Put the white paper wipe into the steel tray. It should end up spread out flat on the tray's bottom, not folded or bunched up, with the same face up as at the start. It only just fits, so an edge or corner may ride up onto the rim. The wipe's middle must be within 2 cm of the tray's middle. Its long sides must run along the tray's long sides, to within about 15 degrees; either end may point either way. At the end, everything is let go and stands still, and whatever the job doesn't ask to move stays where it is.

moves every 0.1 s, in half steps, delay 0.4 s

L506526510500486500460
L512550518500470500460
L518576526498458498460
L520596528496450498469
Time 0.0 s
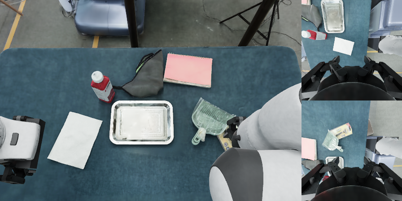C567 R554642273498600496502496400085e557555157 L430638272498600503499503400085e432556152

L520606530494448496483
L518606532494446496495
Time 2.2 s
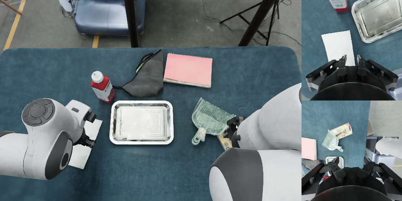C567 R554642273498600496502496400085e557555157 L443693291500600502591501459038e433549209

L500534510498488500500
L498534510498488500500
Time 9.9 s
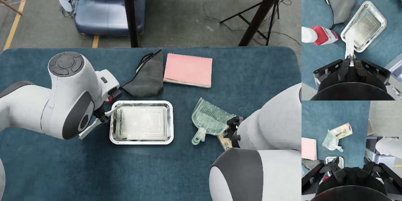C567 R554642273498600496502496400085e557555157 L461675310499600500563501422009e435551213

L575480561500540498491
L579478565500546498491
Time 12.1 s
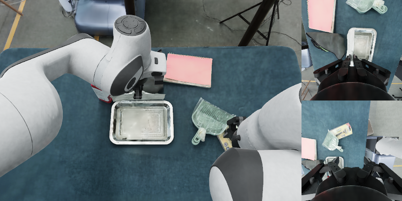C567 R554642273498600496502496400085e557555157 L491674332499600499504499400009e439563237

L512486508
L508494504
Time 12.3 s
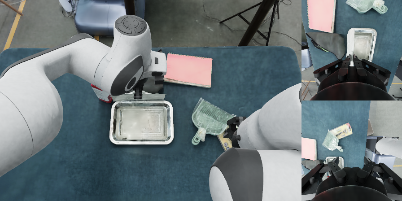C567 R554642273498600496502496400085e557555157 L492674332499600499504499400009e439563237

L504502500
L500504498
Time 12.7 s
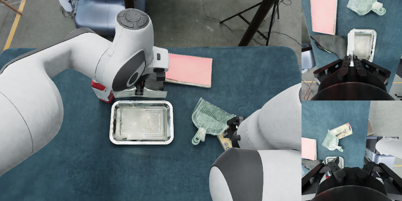C567 R554642273498600496502496400085e557555157 L493670334500600500501500400009e439563237

hold
hold
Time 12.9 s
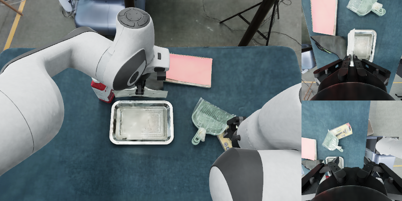C567 R554642273498600496502496400085e557555157 L494670334500600500500500400009e440564238

hold
hold
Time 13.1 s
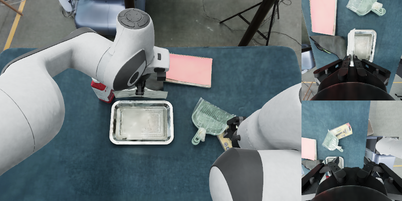C567 R554642273498600496502496400085e557555157 L494671334500600499500499400009e440564238

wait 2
L500518474
L500536450
L498542444
L499548426
L497546414
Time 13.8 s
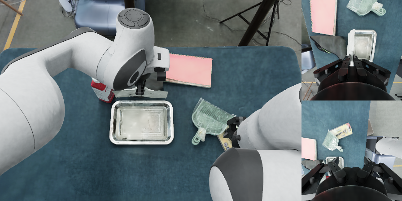C567 R554642273498600496502496400085e557555157 L494671334500600499500499400009e440564238

L495534420
L491530412506498502491
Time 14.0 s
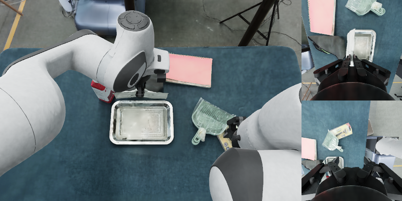C567 R554642273498600496502496400085e557555157 L494673332500600498500498400009e440564238

L491528406506496502491
L491522416506496502491
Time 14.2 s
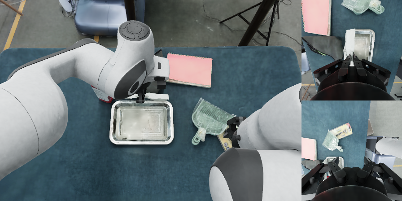C567 R554642273498600496502496400085e557555157 L494678329501600497499497400009e440564238

L491532416506494502491
L489542418506494502491
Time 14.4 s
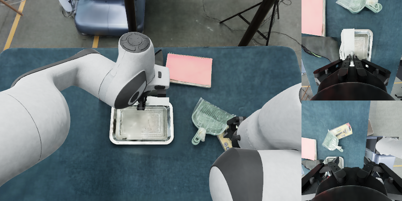C567 R554642273498600496502496400085e557555157 L495682324501600497498497400009e440563237

L489540430506494502491
L489550434506496502491
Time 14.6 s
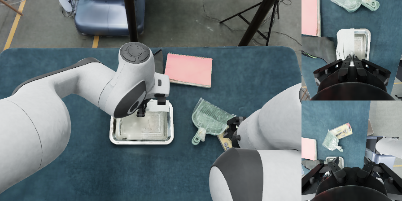C567 R554642273498600496502496400085e557555157 L495685319501600497498497400009e440561235

L488552444506496502491
L488554452506498502491
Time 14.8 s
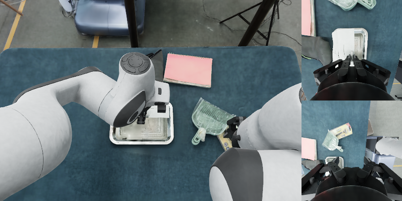C567 R554642273498600496502496400085e557555157 L495688314501600497498497400009e440560233

L488540468506498504491
L490540478508498504491
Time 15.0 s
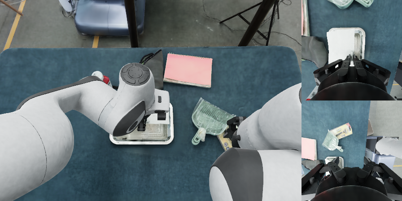C567 R554642273498600496502496400085e557555157 L495692309502600497499497400009e440560233

L492540486508498504491
L494542488506498504491
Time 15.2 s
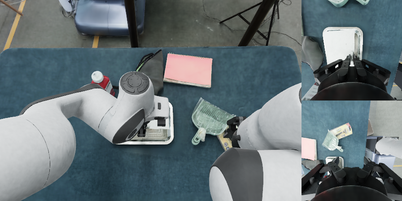C567 R554642273498600496502496400085e557555157 L495695305502600497499497400009e441560233

L496540488
L496538490
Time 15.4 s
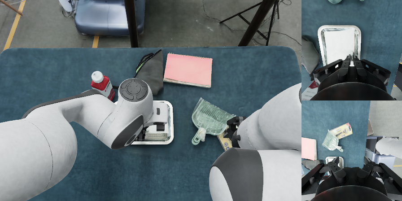C567 R554642273498600496502496400085e557555157 L494698303502600497499497400009e441560233

L498534492506500502491
L496530492506500502491
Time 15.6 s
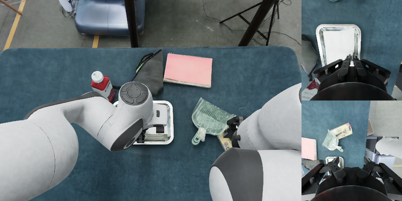C567 R554642273498600496502496400085e557555157 L494700302502600498500498400009e441561233

L496528492506500502491
L496528492506498502491
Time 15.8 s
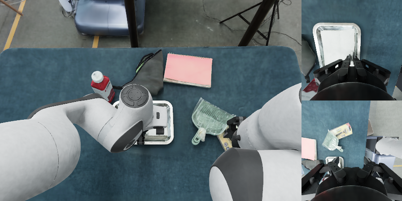C567 R554642273498600496502496400085e557555157 L494702301501600497500497400009e442562235

L496522492506498502491
L498516494506498502491
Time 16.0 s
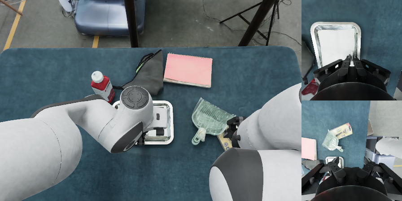C567 R554642273498600496502496400085e557555157 L494704301501600497500497400009e442562236

L498512494
L498510494506500502491
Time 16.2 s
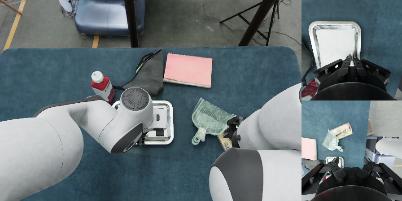C567 R554642273498600496502496400085e557555157 L494706301501600497500497400009e442563236

L496508496506500502491
L496508496
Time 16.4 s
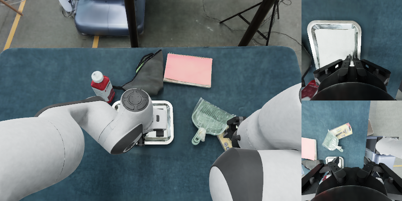C567 R554642273498600496502496400085e557555157 L494707301501600497500497400009e442563237

L496508494
L498506494
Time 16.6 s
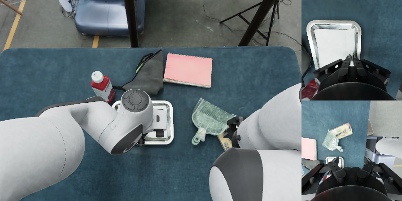C567 R554642273498600496502496400085e557555157 L494707300501600497500497400009e442564237

L498502496
hold
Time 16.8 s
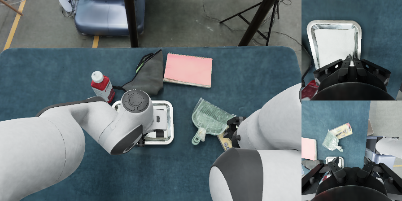C567 R554642273498600496502496400085e557555157 L494707301501600498500498400009e443564237

hold
hold
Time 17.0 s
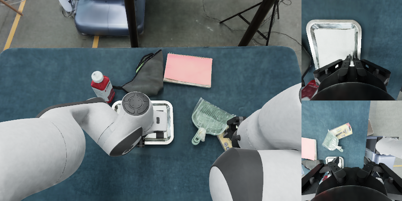C567 R554642273498600496502496400085e557555157 L494708300501600499500499400009e443564237

hold
hold
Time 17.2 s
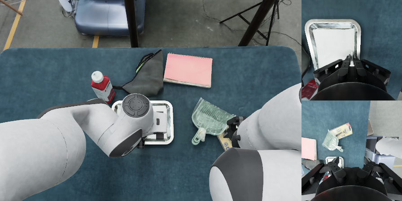C567 R554642273498600496502496400085e557555157 L494708300500600500500500400009e443564237

hold
hold
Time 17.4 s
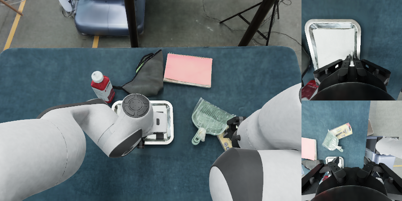C567 R554642273498600496502496400085e557555157 L494708300500600500500500400009e443564237

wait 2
L500498502500500500517
L500498502500500500517
L500498502500500500517
L500498502500500500508
hold
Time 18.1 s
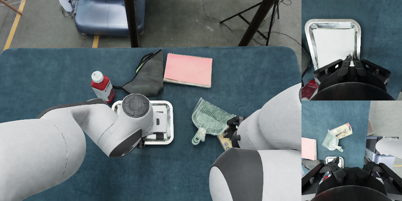C567 R554642273498600496502496400085e557555157 L493708300500600500500500400009e443564237

hold
hold
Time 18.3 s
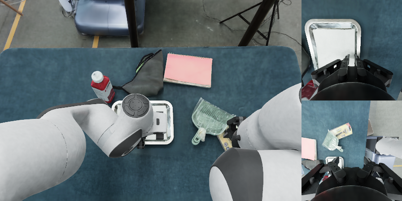C567 R554642273498600496502496400085e557555157 L493708300500600500500500400022e443564237

hold
hold
